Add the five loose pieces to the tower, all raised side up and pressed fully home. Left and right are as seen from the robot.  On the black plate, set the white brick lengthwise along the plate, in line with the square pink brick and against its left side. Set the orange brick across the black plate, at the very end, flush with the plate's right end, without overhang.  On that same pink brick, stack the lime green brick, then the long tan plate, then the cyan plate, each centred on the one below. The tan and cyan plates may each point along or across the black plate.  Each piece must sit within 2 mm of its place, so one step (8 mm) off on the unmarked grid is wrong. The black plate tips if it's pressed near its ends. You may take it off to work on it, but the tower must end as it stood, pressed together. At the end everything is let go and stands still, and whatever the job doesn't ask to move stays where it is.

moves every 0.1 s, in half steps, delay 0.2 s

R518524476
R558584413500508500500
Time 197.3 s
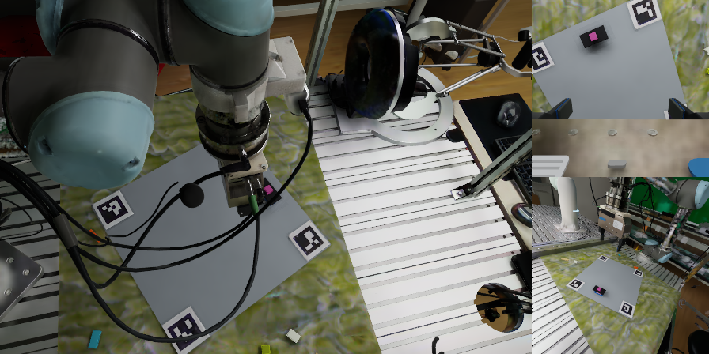C562 R497644319502600500474500596110

R597662324501514502500
R571628359499512503500
R557652326499512503500
R539676297498514501500
R528654321501512502500
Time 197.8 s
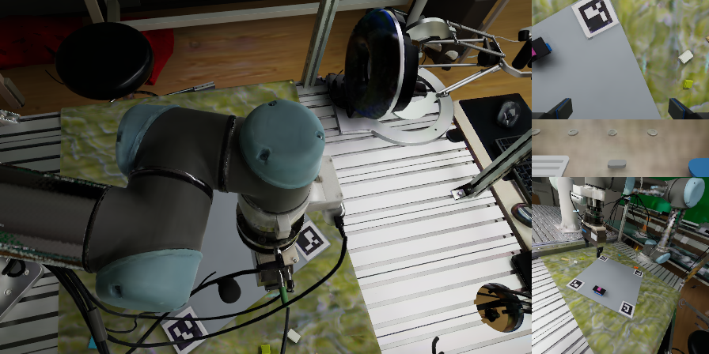C562 R512674286501600500482500598110

R502622359501510502500
R495584403500508500500
R496570419500506500500
R499518479
hold
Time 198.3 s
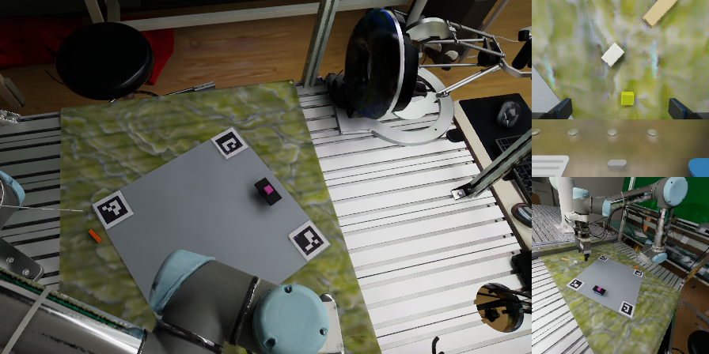C562 R514698259500600500489500599110

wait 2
R502510499
R500528500
R501538502
R498526501
R498510501
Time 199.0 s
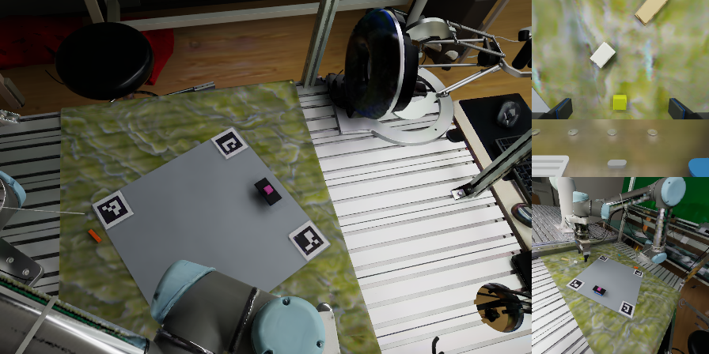C562 R514702259500600500489500599110

hold
hold
hold
R501498502500500500460
R501498502500500500460
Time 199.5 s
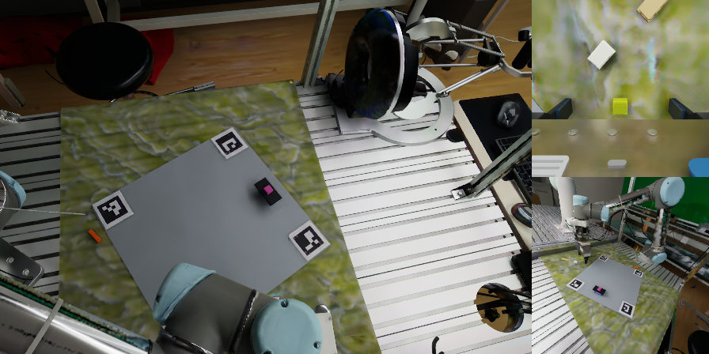C562 R514703259500600500489500599110

R501498502500500500460
R500498500500500500460
R500498500500500500460
R500498500500500500460
R501498502500500500469
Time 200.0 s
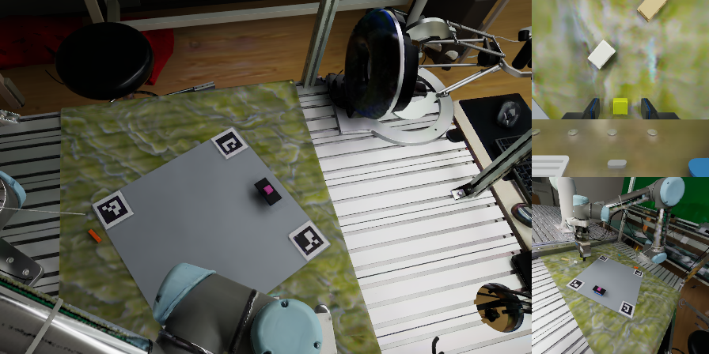C562 R513703259499600500489500599031

R501500502500500500486
R500500500500500500486
R500500500500500500486
R500486500
R500470500
R501450535500484500490
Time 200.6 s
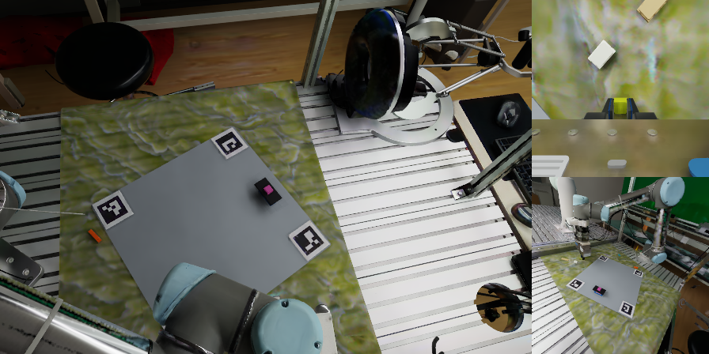C562 R514703259499600500489500599014

R501440568500466500490
R502434592500454500490
R500434590500454500490
R501458557500472500490
R500482526500488500490
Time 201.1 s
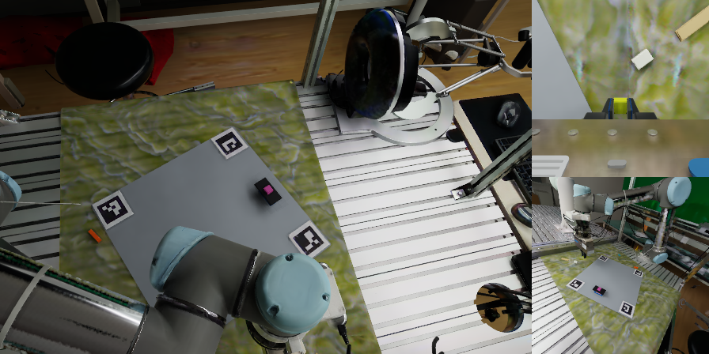C562 R514689272499600500466500594014

hold
hold
R506502527500496500490
R518506598500488500490
R526512690500478500490
R520518758500472500490
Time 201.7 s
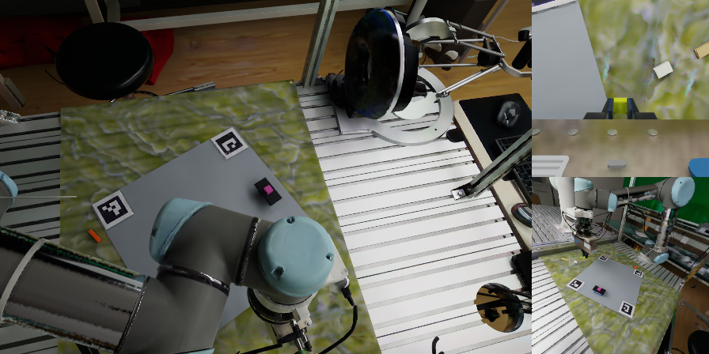C562 R515687281500600500458500591014

R501520780500470500490
R481518752500474500490
R479514675500482500490
R487508580500492500490
R497504518
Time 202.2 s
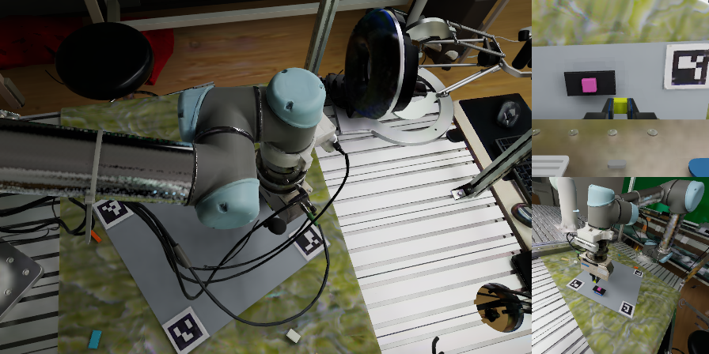C562 R515690337500600500441500580015

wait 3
R500504500
R502506499
R503508501
R503508501
R503504501
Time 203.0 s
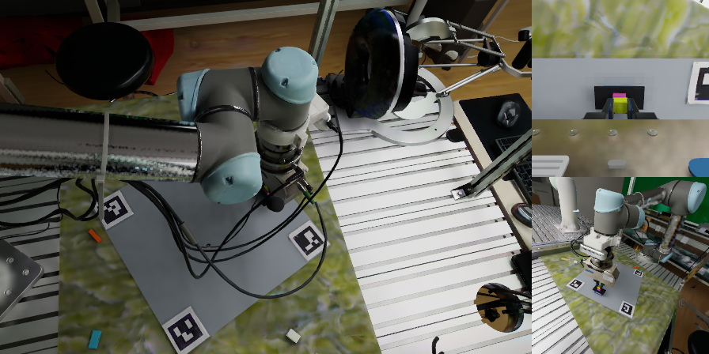C562 R515691339500600500440500580015

R500504500
R500504500
R498506501
R498506501
R497504499
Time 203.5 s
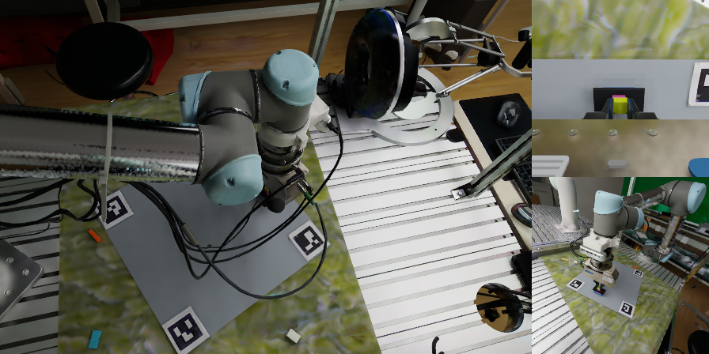C562 R515692339500600500440500580015

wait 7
R497502502
R493502504
R494502502
R494502499
R495502496
R494502499
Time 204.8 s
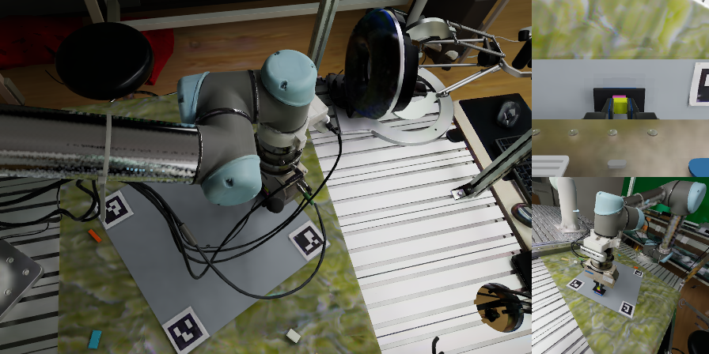C562 R515692339500600500440500580015

R494502502
R495502503
R495502503
R494502502
R494502499
R495502496
R495502496
R495502496
R494504499
R494506499
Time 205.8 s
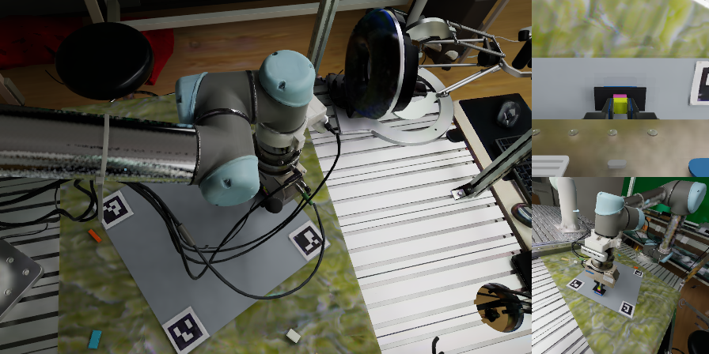C562 R514692339500600500440500580015

R493506500
R493506500
R493506500
R493506500
R493506500
R494506499
R494504499
R493504500
R493504500
R497502499
R500498500
R500494500
R500490500
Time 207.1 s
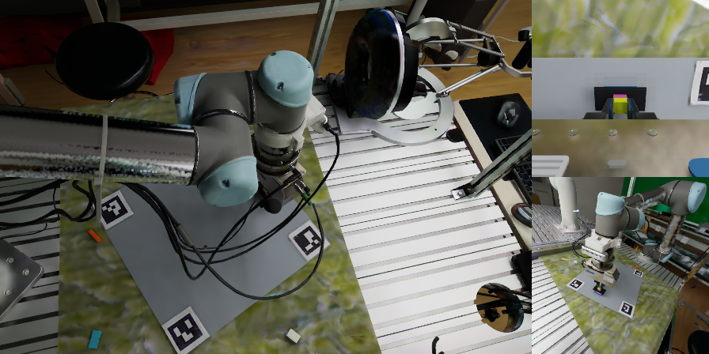C562 R514692339500600500440500580015

R500492500
R500494500
R501496502
R501496502
hold
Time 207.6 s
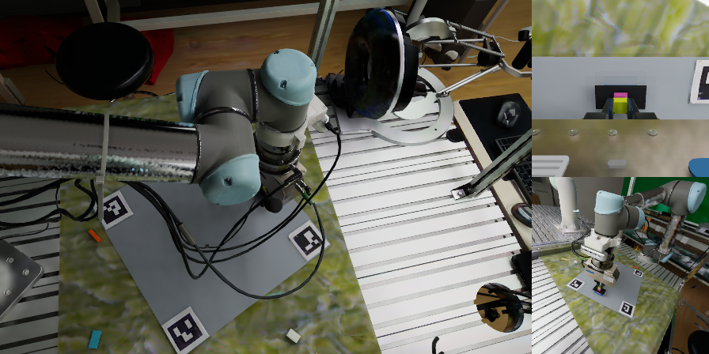C562 R514692339500600500440500580015

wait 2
R503500501
hold
R506504501
R503506501
R503508501
R500508500
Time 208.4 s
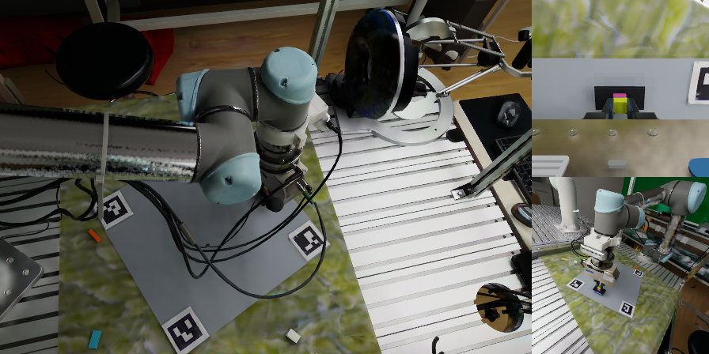C562 R514691339500600500440500580015

R500508500
R497510499
R500508500
R500506500
R500504500
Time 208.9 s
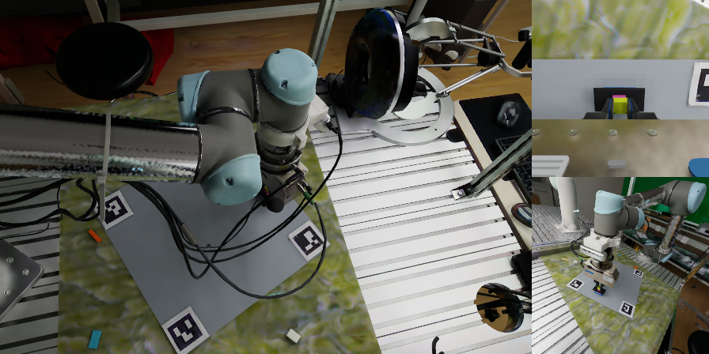C562 R515692339500600500440500580015

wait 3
R499502498
R496502498
R496502500
R495502503
R493502504
R494502502
R496502498
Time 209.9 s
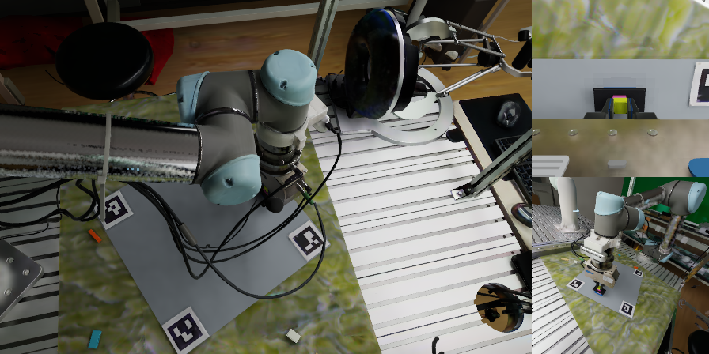C562 R514692340500600500440500580015

R497500495
R496500493
R497500495
R498500497
R497502499
R498502501
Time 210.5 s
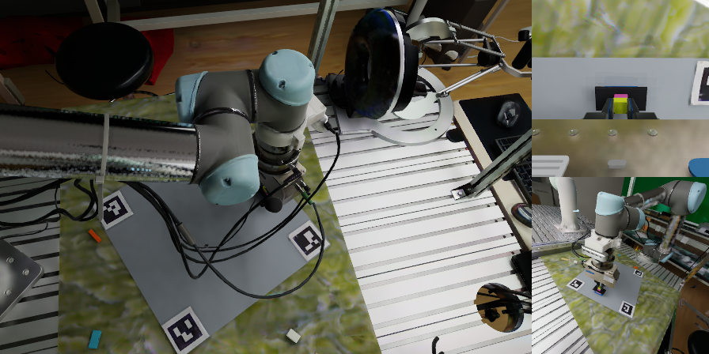C562 R514692340500600500440500580015

R497502502
R495500503
R497502502
R496504500
R496506498
R495506496
R495506496
R495506496
R495506496
R495506496
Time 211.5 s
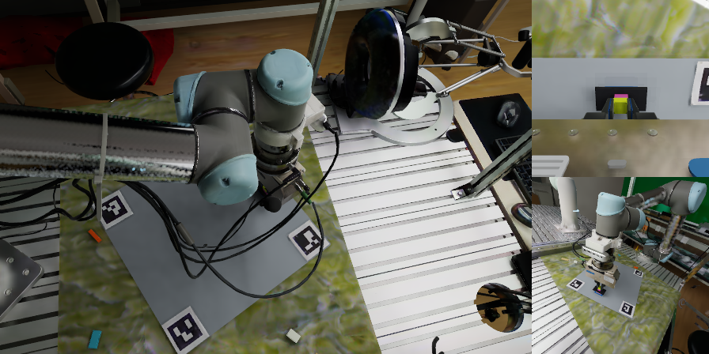C562 R514692340501600500440500580015

R495506496
R495504496
R496504498
R496504498
R497500499
R500496500
R500494500
R503490501
R500494500
R502494499
R500498500
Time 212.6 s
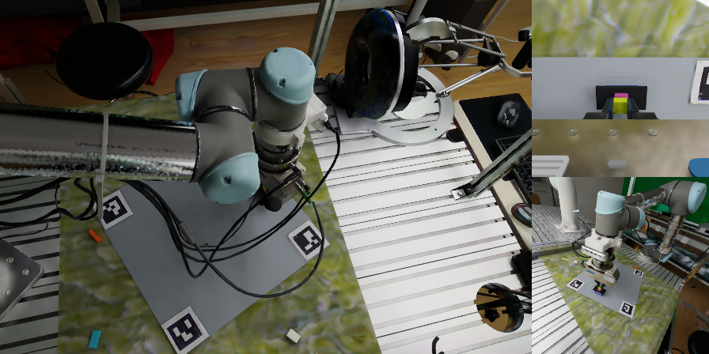C562 R514691340500600500440500580015

hold
R503500501
R504500500
R504502500
R506502498
R504502500
R504504500
R502506499
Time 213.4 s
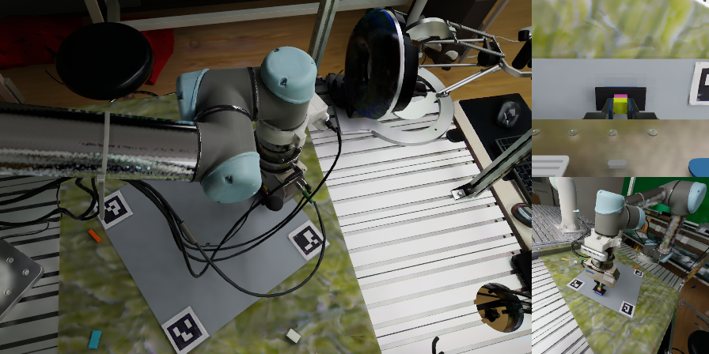C562 R514691340500600500440500580015

R502508499
R499506498
R499506498
hold
hold
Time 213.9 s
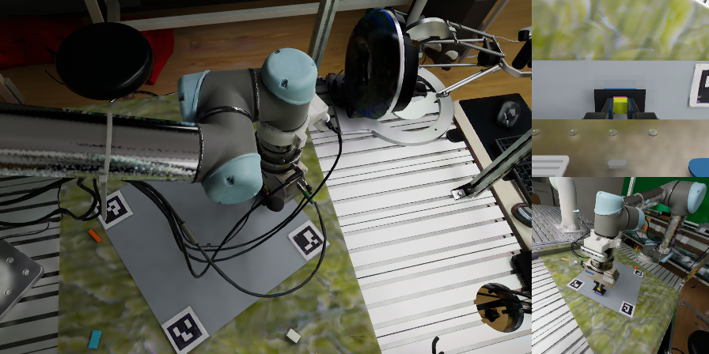C562 R514692340500600500440500580015

hold
R497502499
R494502502
R494502502
R494502499
R495502496
R495500496
R496500498
R496500500
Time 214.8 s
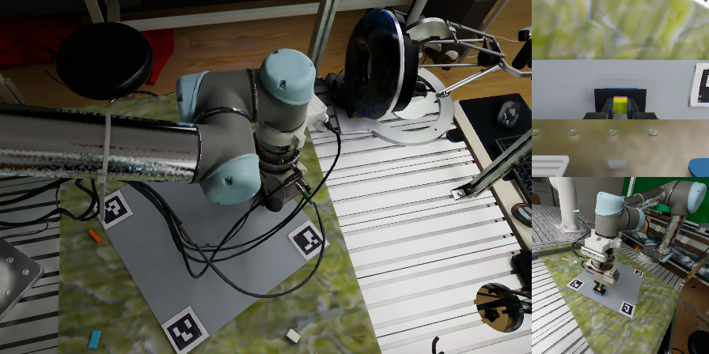C562 R514692340500600500440500580014

R494500502
R494500502
R494500499
R496502498
R495502496
R497500495
R495502496
R496504498
R494506499
R494506499
R494504499
R494504499
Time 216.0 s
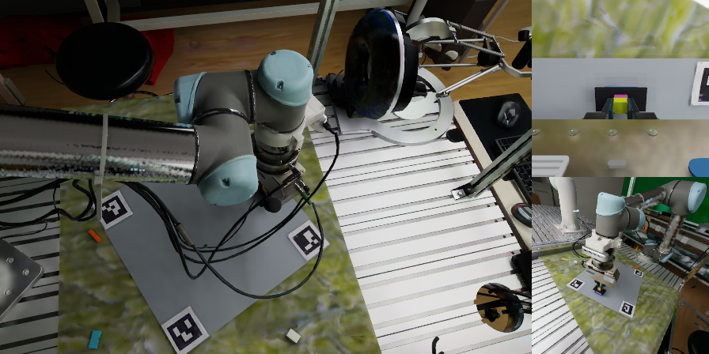C562 R514692340501600500440500580015

R494504499
R494504499
R494504499
R494504499
R494504499
R494504499
R497500499
R500496500
R500494500
R501490502
R500492500
R500494500
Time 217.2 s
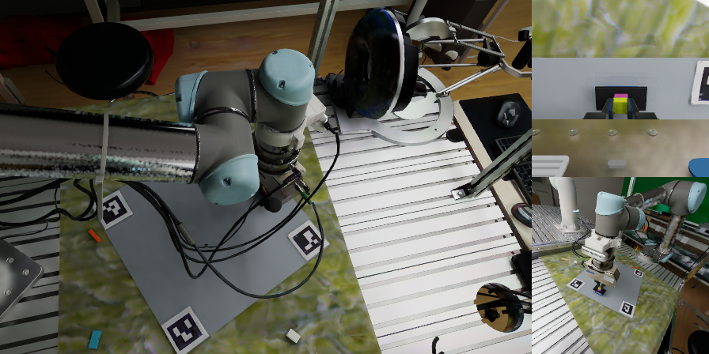C562 R513692340500600500440500580015

R500496500
R501496502
R501496502
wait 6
R502500499
R503502498
R504504500
R506506498
R506506498
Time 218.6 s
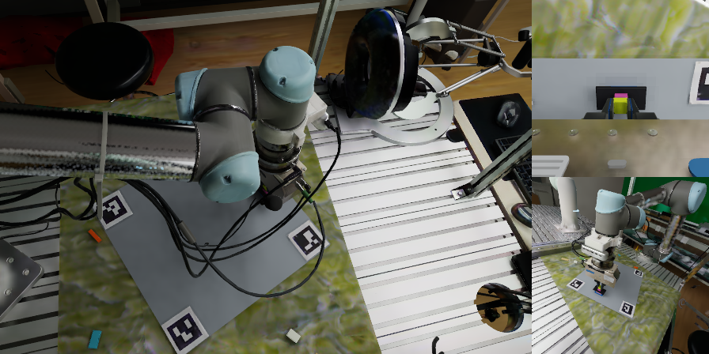C562 R514691340500600500440500580015

R503506498
R501508497
R499510498
R498512497
R499510498
